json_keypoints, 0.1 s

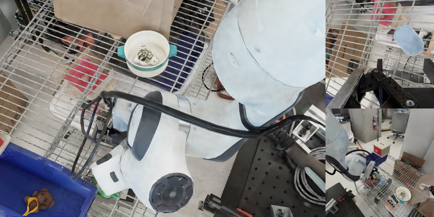R 613 103 88, 58 -38 -72, -82 -33 -48, 66. Camera 371 351 848, 20 -41 -89, -90 -45 0
{"arm": {"points": [544.2, 148.0, 175.2, 648.3, 116.6, 108.8, 578.3, 88.5, 67.8]}}

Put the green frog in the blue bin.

{"arm": {"points": [540.7, 156.7, 184.2, 639.4, 123.3, 110.7, 567.5, 124.8, 63.7]}}
